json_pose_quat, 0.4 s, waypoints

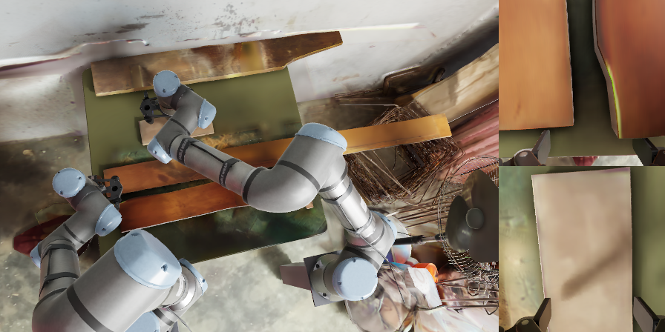R 636 125 18, 0 0 -100, 100 -4 0, 88. L 398 410 14, 0 1 -100, -100 2 0, 88. Camera 120 86 1239, 25 -15 -96, -20 -97 10
{"right": {"position": [0.636, 0.125, 0.018], "rotation": [0.000, -0.719, -0.695, 0.003], "gripper": 0.088}, "left": {"position": [0.398, 0.410, 0.014], "rotation": [0.003, -0.700, 0.714, 0.001], "gripper": 0.088}}

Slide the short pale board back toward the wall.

{"right": {"position": [0.618, 0.082, 0.095], "rotation": [0.000, -0.719, -0.695, 0.000]}, "left": {"position": [0.363, 0.404, 0.088], "rotation": [0.005, -0.700, 0.714, 0.001], "gripper": 0.087}}
